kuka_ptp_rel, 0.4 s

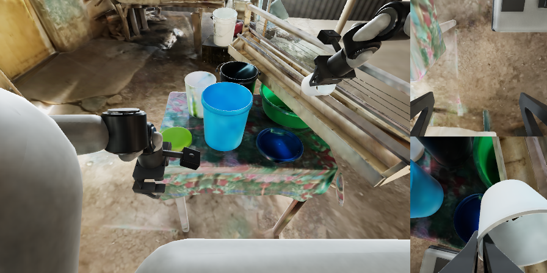R joints -89 43 -89 -64 105 38 -3, 610 -267 298, 52 16 -84, 19 -98 -7, 4. L joints -54 73 -75 -141 -6 57 -57, 348 180 171, 0 0 -100, -100 1 0, 89. Torso joints 680. Base. Camera 66 60 625, 69 0 -72, 0 -100 0

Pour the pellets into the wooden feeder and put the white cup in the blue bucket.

R: PTP_REL {A1 1.14, A2 0.70, A3 0.92, A4 2.18, A5 0.43, A6 -0.63, A7 -0.91}
R: GRIP(0.0)
